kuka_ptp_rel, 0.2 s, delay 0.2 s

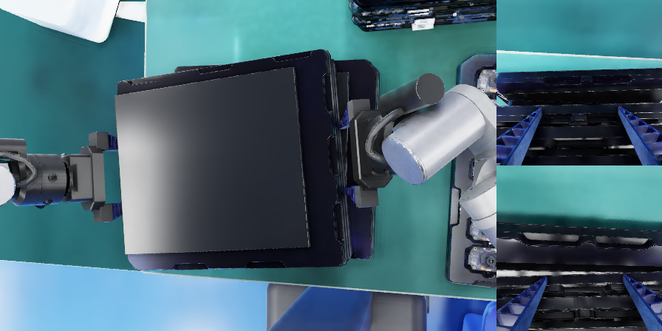R joints -37 -43 29 -96 -74 82 32, 345 -103 78, -5 43 -90, -100 -9 1, 103. L joints -11 71 -15 -95 97 71 -12, 309 312 80, 4 -43 -90, 100 9 0, 103. Camera 309 -203 924, 2 31 -95, 1 -95 -31

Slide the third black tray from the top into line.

R: PTP_REL {A1 1.25, A2 -1.03, A3 -1.29, A4 -0.22, A5 -0.38, A6 -0.26, A7 -0.22}
L: PTP_REL {A1 -3.87, A2 -1.81, A3 -1.96, A4 1.71, A5 -1.28, A6 1.39, A7 -0.55}
